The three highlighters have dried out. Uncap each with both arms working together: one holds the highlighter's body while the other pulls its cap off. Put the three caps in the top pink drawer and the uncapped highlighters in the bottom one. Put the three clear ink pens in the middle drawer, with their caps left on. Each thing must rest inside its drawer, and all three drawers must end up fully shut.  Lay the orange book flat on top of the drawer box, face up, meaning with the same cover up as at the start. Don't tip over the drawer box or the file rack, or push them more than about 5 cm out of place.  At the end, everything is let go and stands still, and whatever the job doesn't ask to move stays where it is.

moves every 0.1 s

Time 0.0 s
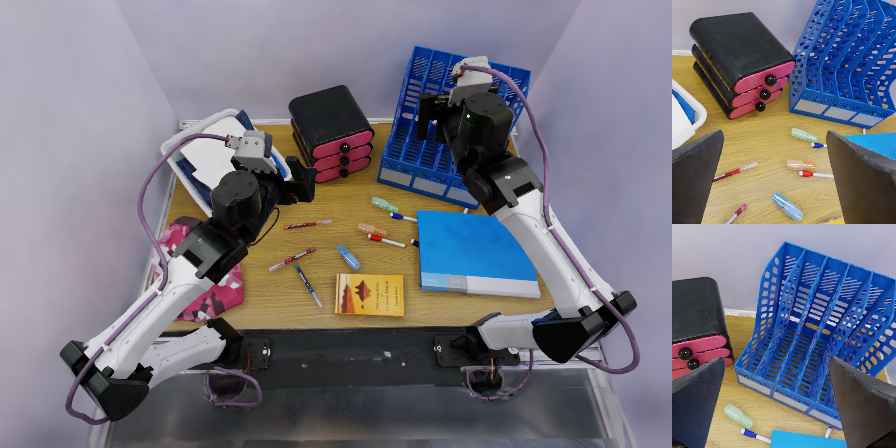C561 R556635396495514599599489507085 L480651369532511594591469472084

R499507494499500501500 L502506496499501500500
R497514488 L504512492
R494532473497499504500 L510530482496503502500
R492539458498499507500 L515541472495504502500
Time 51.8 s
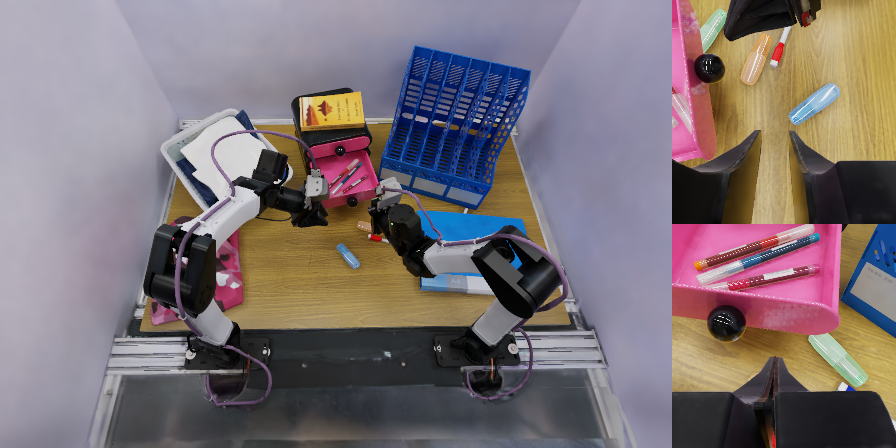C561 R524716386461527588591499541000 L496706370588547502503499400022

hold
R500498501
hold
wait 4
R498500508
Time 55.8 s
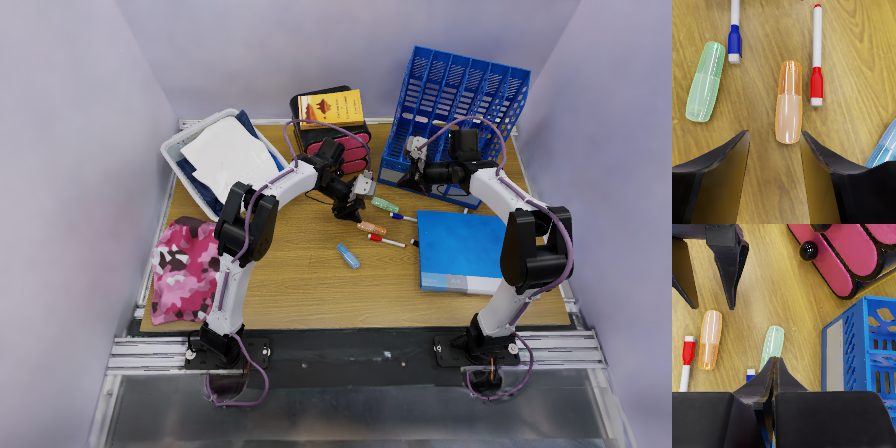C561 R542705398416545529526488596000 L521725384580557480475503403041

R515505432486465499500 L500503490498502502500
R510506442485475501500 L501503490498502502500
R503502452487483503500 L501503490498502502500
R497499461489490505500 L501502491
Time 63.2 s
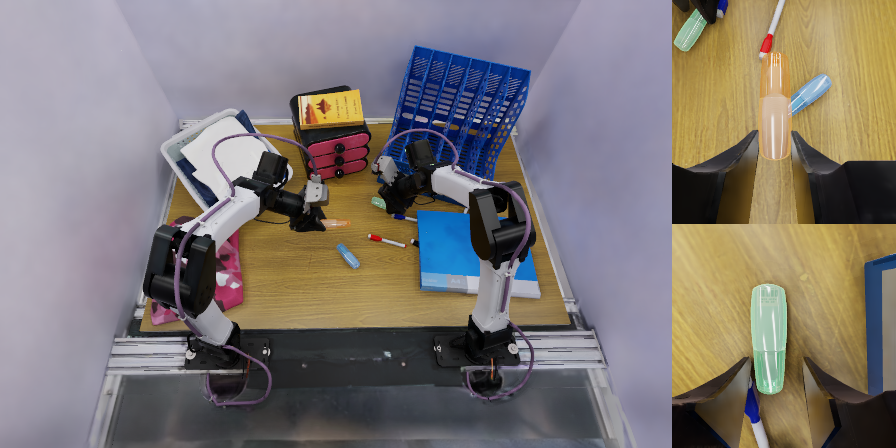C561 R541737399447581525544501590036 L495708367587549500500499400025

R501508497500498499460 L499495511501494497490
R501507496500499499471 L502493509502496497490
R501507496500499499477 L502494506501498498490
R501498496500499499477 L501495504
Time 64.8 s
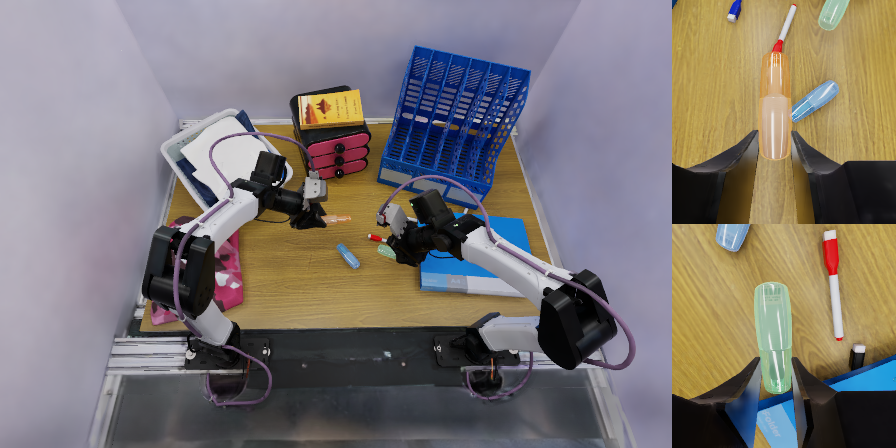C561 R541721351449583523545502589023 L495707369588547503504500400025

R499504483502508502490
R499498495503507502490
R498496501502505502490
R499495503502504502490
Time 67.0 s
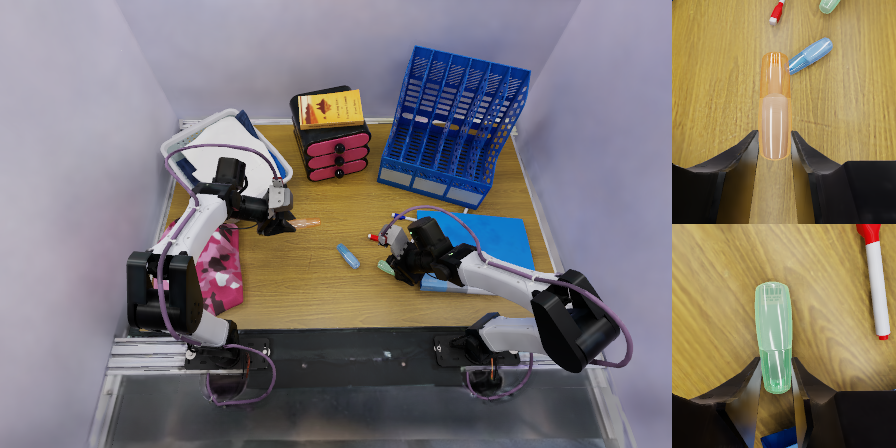C561 R542736346449581530551501586023 L476704364587548509507506400025

R494503506502499503490 L497513478493504499490
R496501503500499502516 L500512482493503499490
R497501501499499502516 L501511484493502499490
R498502500499499501515 L501511485493501499490
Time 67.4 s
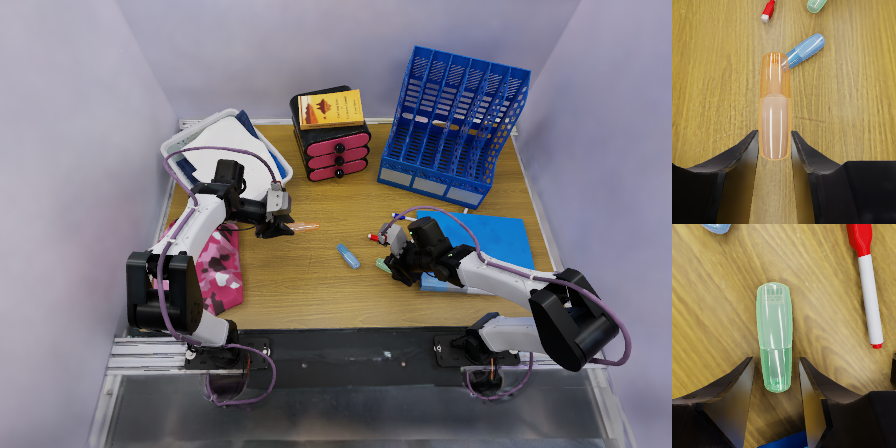C561 R541736347448579532551499586036 L475704362587548507505506400025

R498502499 L501511486493501499490
R499494499 L501509488494501499490
R499485499 L501505492496501499490
R493467511503507504500 L501503496
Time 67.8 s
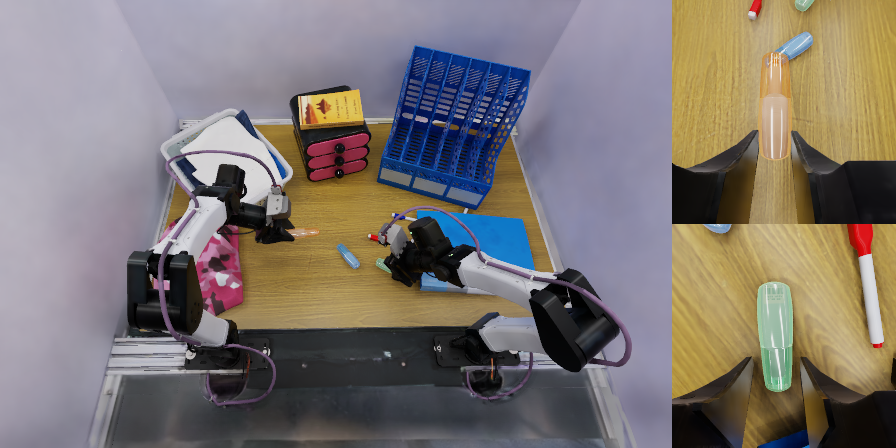C561 R541735347448579531551500586038 L476706359588547504504501400025

R486449525509514509500 L501502498
R476438546518525515500 L501502500
R472438560524534518500
R467443572527540521500
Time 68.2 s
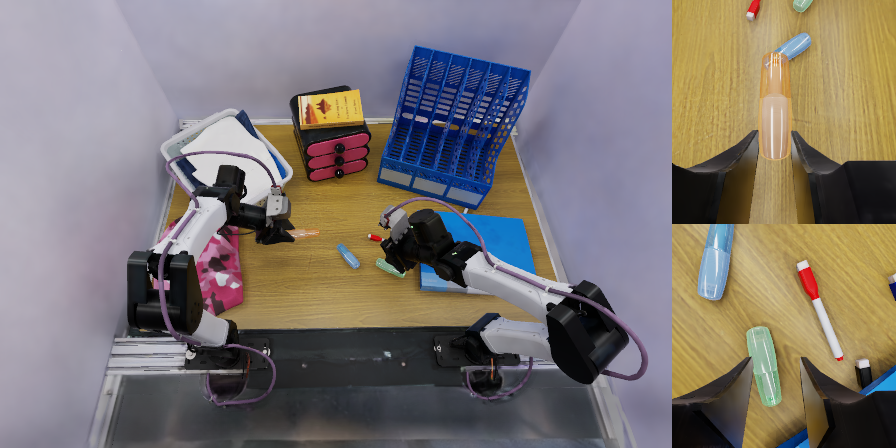C561 R535723356447567551567496574038 L476707359588547504504501400025

R464443583530544523500
R461449594531544523500
R460454600531542524500
R460470601527534521506
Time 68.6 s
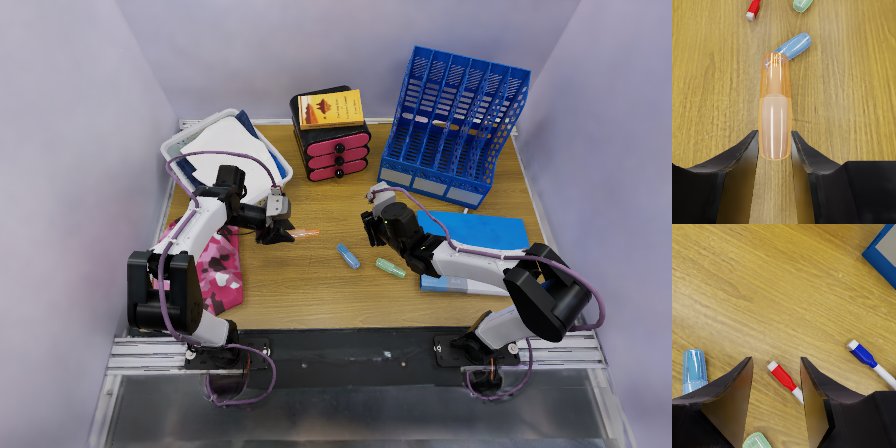C561 R523718378462547580588493546039 L476707359588547504504501400025

R462482597523527518506
R464495589518518514507
R466504582514512511500
R473506571511508508500
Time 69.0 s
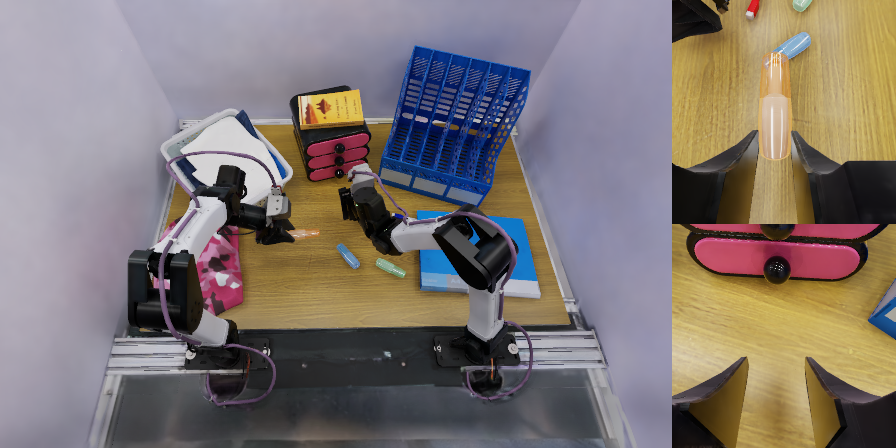C561 R511725402471535589595497532046 L476707359588547503504500400025

R477507561509506506500
R483501543507504505500
R486496532506502504500
R492491520505502503500
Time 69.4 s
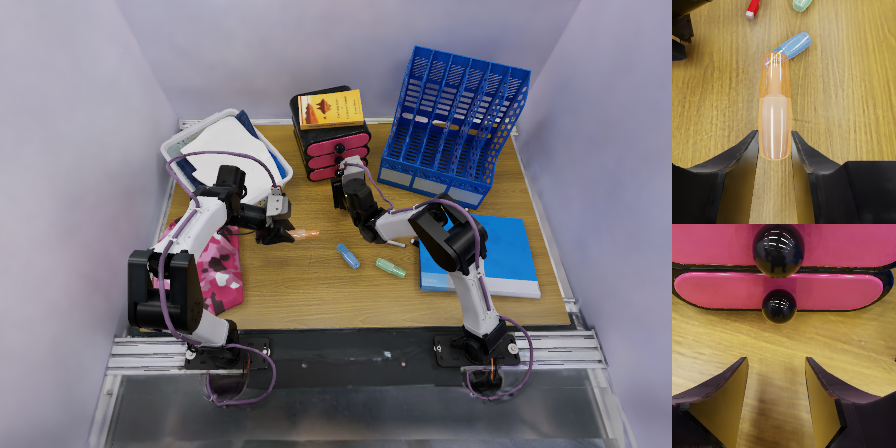C561 R507730413473531591596498529046 L476707359588547503504500400025

R495488515505502503500
R497489512504501502500
R497490510504501502500
R497491510504501502500
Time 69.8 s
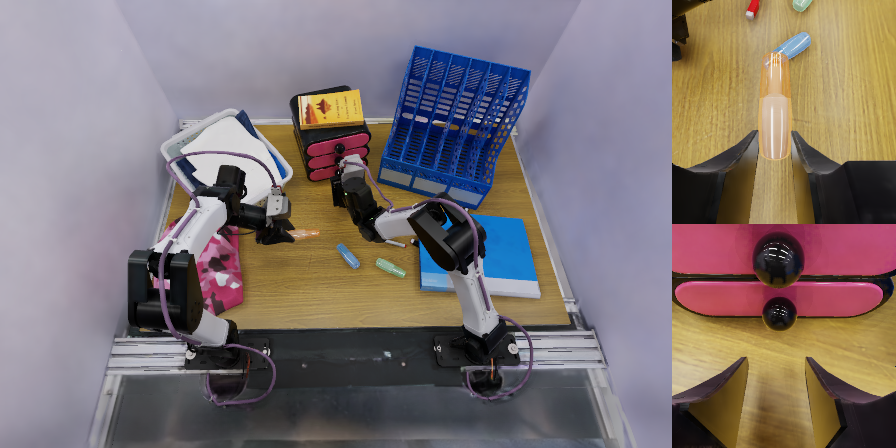C561 R506729414473530592596499529046 L476707359588547503504500400025

R497491510504501502500
R498492509503501501500
R499495506
R500497503
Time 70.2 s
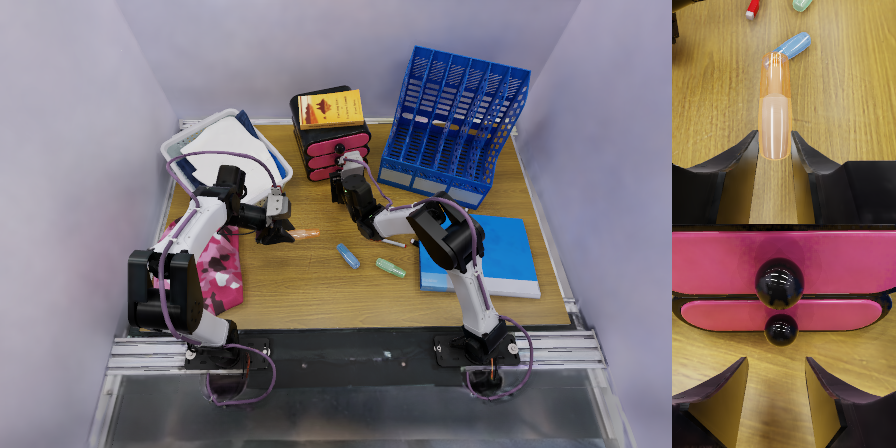C561 R505727417473527592596500528046 L476707359588547503504500400025

hold
R501502499
R501502499
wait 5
R500503505
R498504510
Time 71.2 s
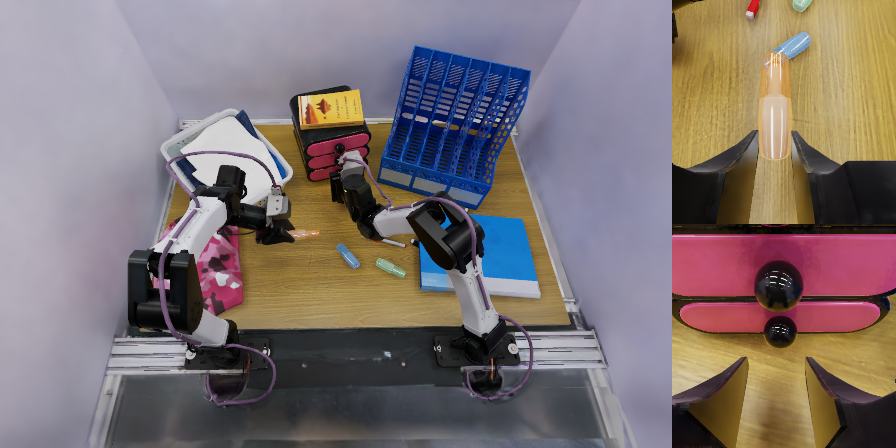C561 R505727417473527593596500528046 L476707359588547503504500400025

R496506520
R496506526
R498506523
R498508516
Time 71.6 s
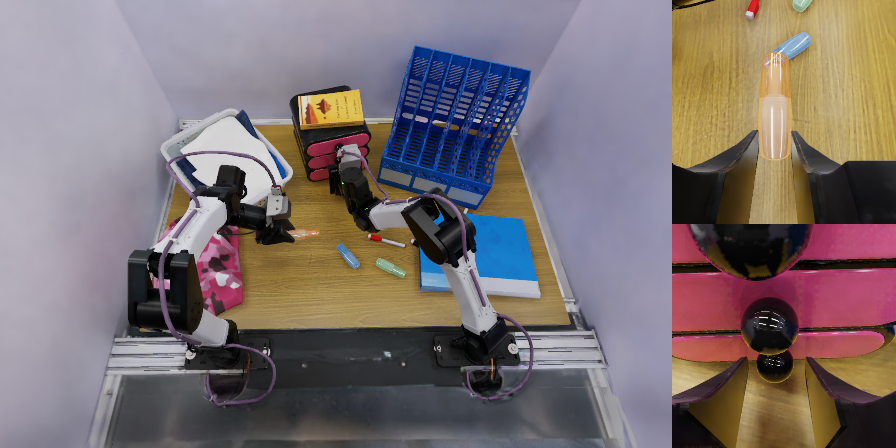C561 R504728425476524594597500525046 L476707359588547503504500400025

R498507506498499499500
R496505501498498499500
R497504499498498499460
R496503499498497499460
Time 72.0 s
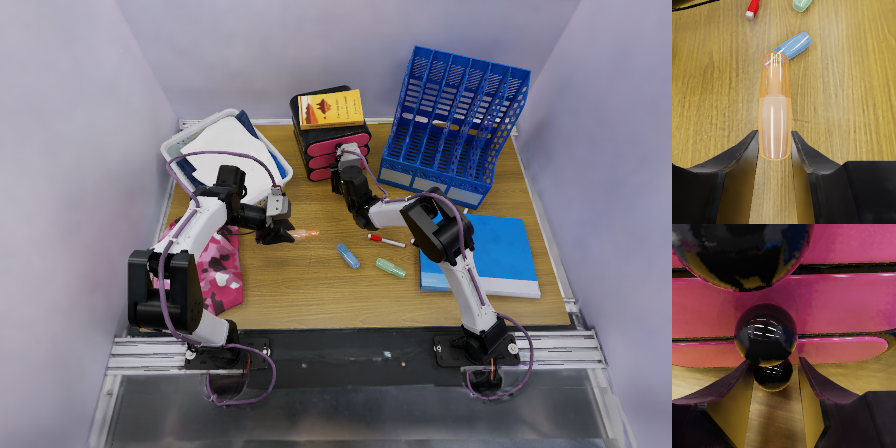C561 R504729426475525594597500525035 L476707359588547503504500400025

R497502499498498499466
R498502500498498499471
R500503492498498499471
R502503485498499499471
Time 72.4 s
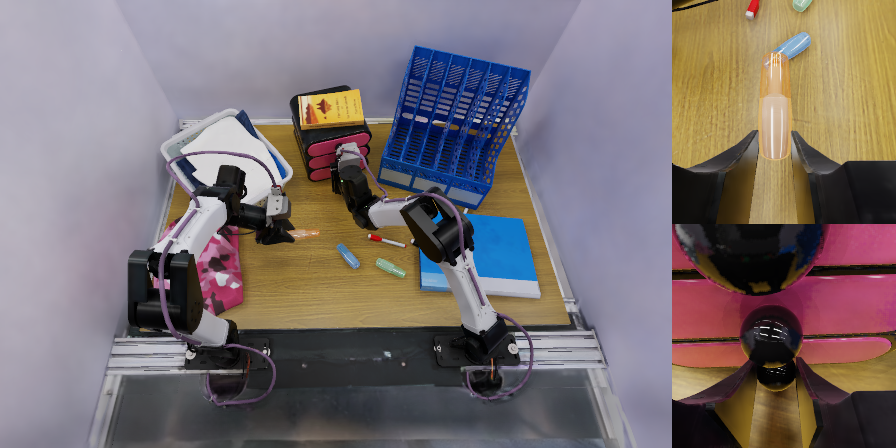C561 R504729426475525593597500526030 L476707359588547503504500400025

R508503468
R513503451
R518504439
R518503436
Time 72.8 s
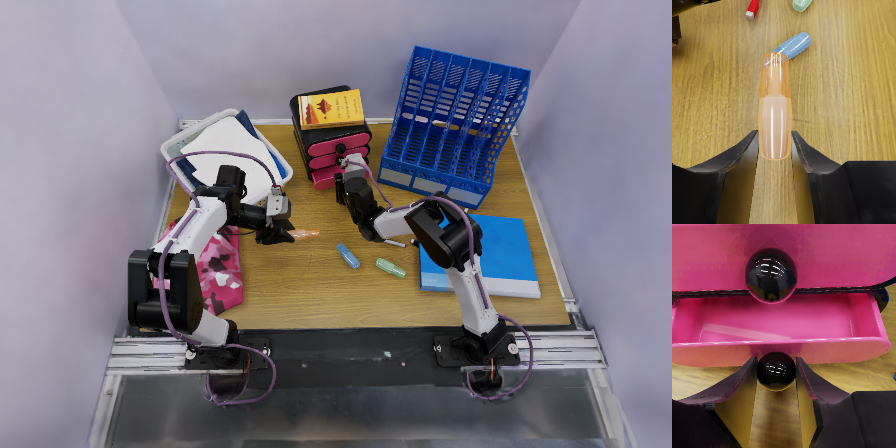C561 R507729415474525593596500527030 L476707359588547503504500400025

R517503436
R517503436
R516503440
R514502444
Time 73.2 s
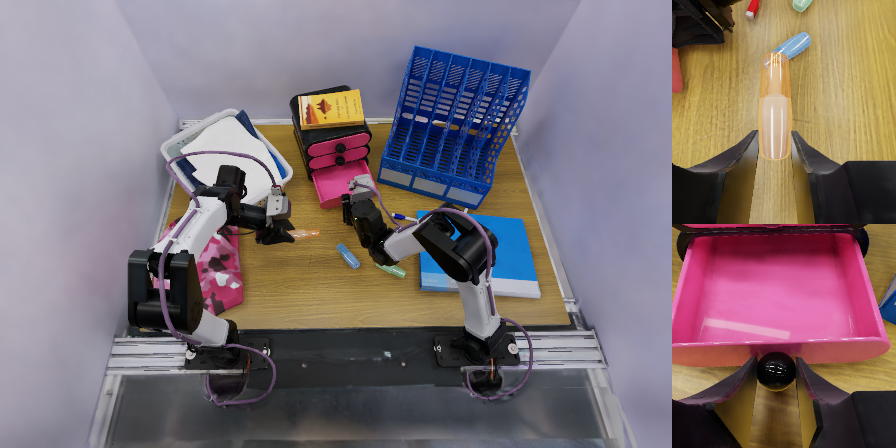C561 R512729398475526593597500526030 L476707359588547503504500400025

R511502456
R509502466
R506502478
R504502484
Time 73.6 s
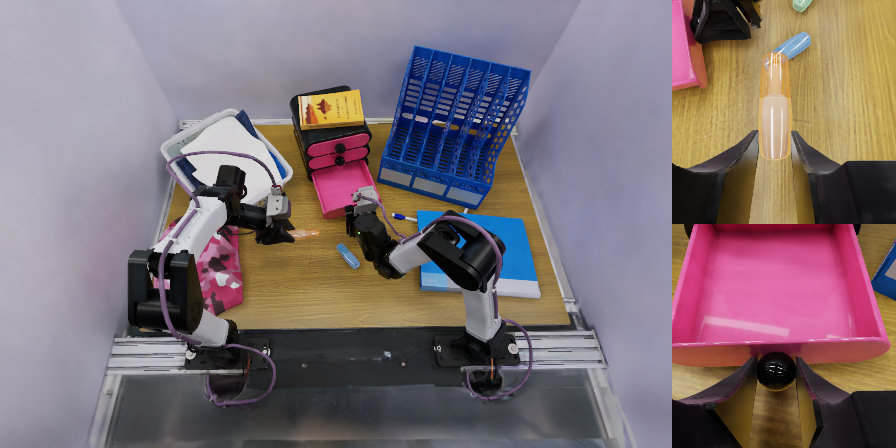C561 R514729391475526593597500526030 L476707359588547503504500400025

R503502488
R503502488
R503502488499499499533
R504501487499499499533
R503501489499499499531
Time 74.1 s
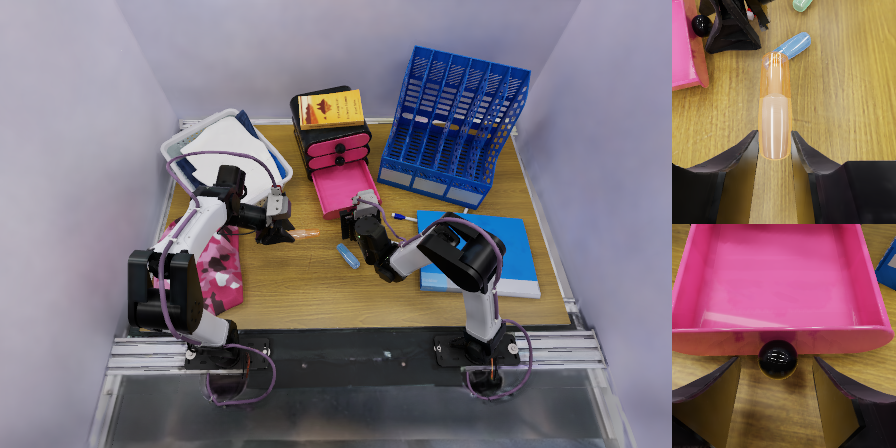C561 R514730389475527593596499527059 L476707359588547503504500400025

R503496496
R504490493
R507487485
R510484472501500502500
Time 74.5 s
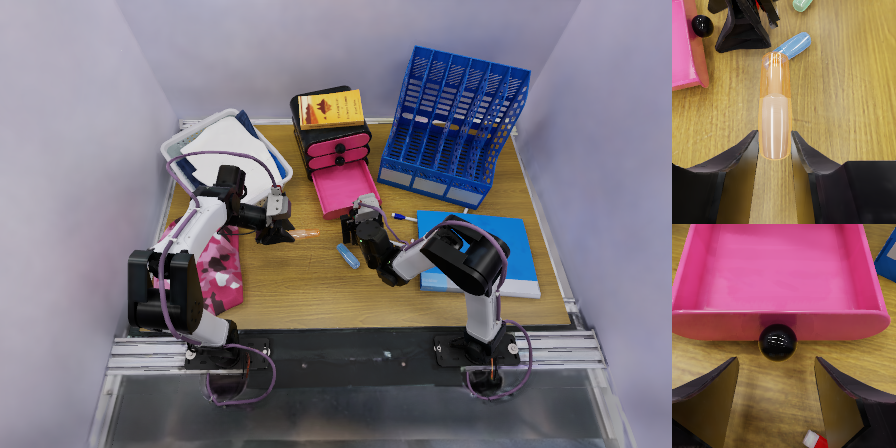C561 R515730384474528592596498528062 L476707359588547503504500400025

R511483465
R510481471500491501500
R507480481500483501500
R505476488499468500494 L506498502500500502490
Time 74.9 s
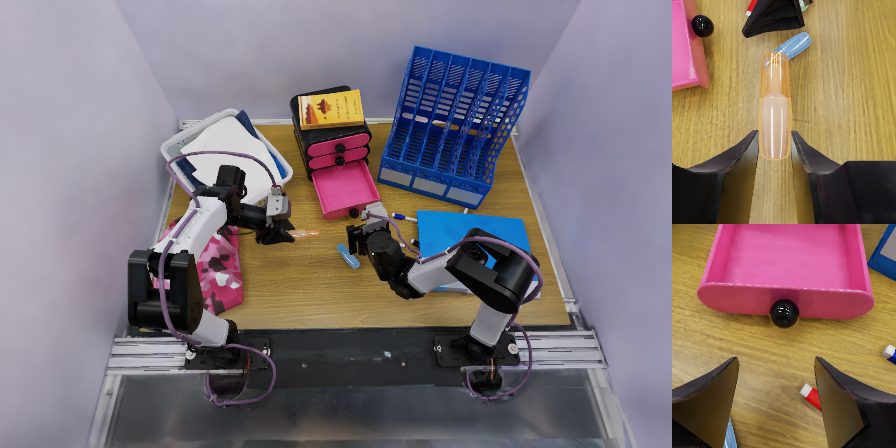C561 R518723375465527590593499537061 L476707359588547503504500400025

R502473489498456498494 L513496503
R498472484498446496491 L530490508500499506490
R491472476498439495495 L545484512501500509490
R487478468496434493493 L549480516502499510490
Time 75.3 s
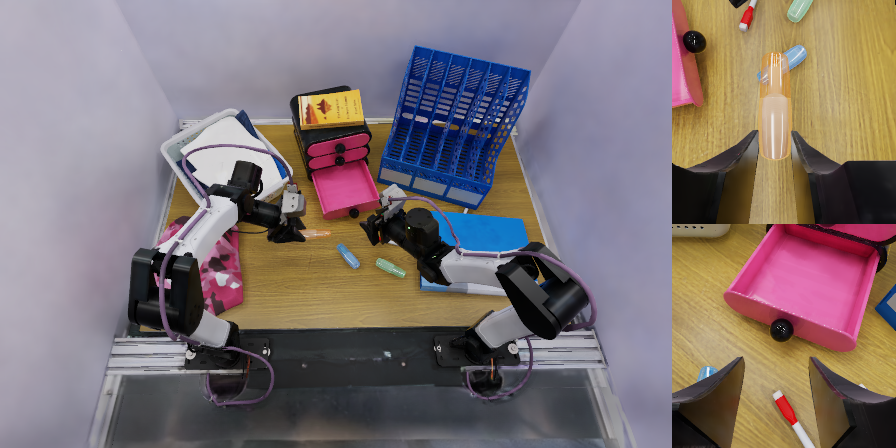C561 R523712376434527570572498569052 L485705359586551500500499400025

R485479465495432493500 L545480519502496510490
R485474465496435496494 L530489517501494508490
R489475463496438498500 L519495514500494507490
R486485462494448498500 L509498510500495505490
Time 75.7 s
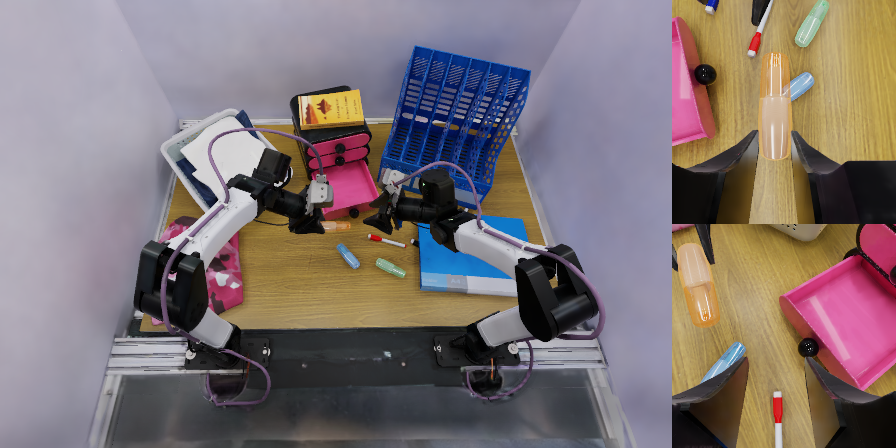C561 R520702373409532527526493596046 L495701362582557500502498400025

R482494465492458498500 L504497509501496503490
R481503469491471499500 L502497507502497502490
R481504476492482501500 L502496505503498501490
R486502482494489502500 L503496505503499501490
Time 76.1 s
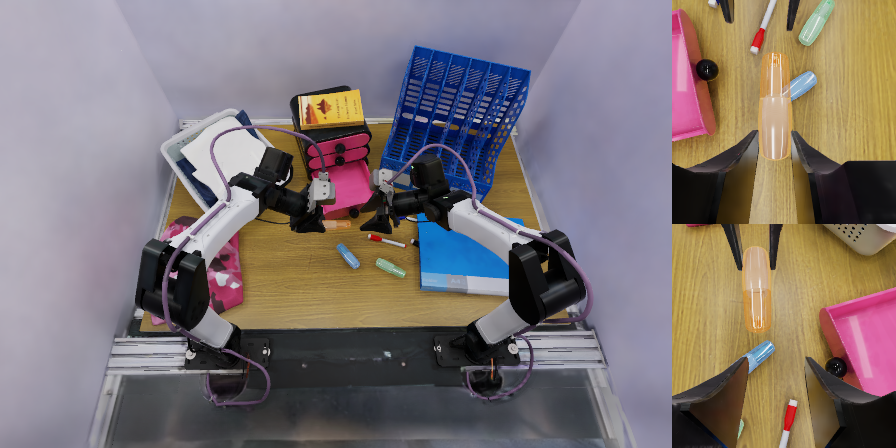C561 R515702367407536502502497600045 L495702363581558502505497400025

R491499490496493503500 L503496505504500501490
R495498495497495503500 L503496504504500500490
R497498497497496502500 L502496504503500500490
R497498497497496502500 L501498502
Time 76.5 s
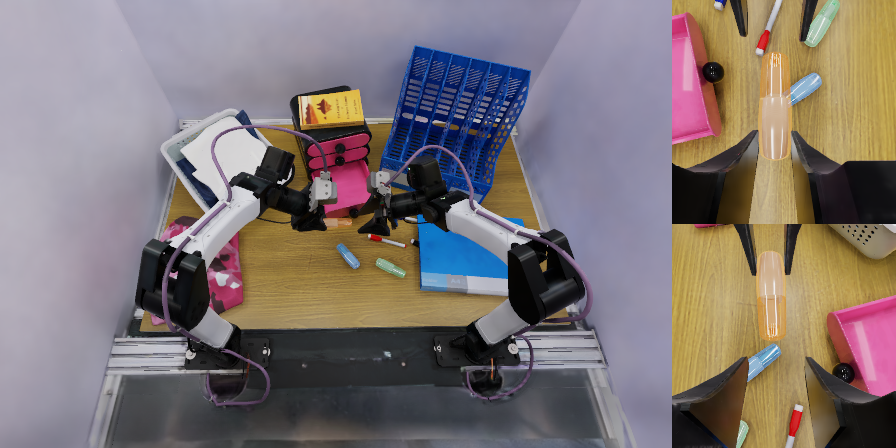C561 R514702366407536500500498600045 L496701364581559503505499400025

R497498497497496502500 L500498501
R497498498497496502500
R498497500498497502500
R499498500
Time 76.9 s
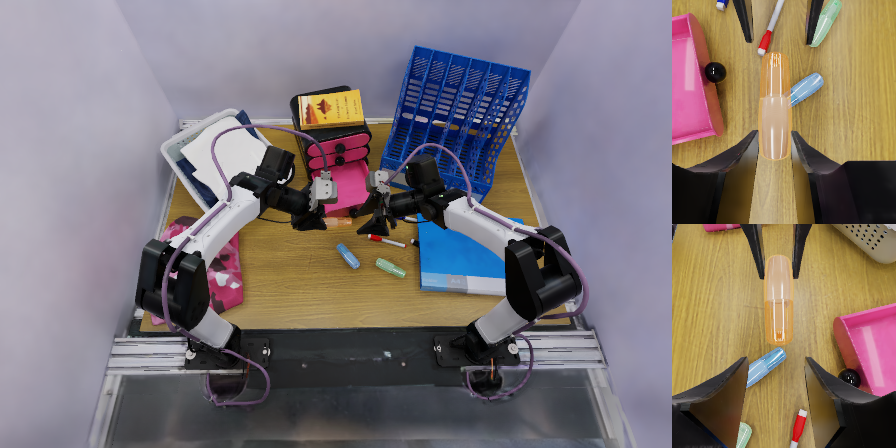C561 R513702365406534496496501600045 L496701364581559504505500400025

hold
hold
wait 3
R493500502
R486499503
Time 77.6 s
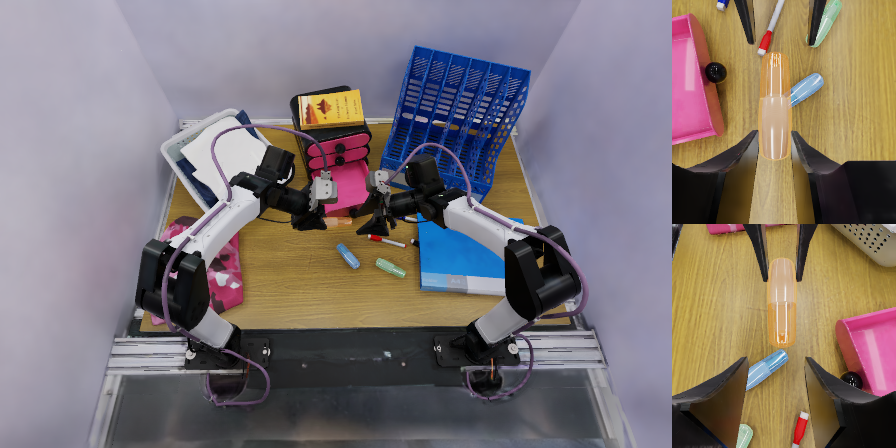C561 R513701364406533495495501600045 L496701364581559504505500400025

R477499503
R470499504
R473499505502503500500
R478498508502505500500
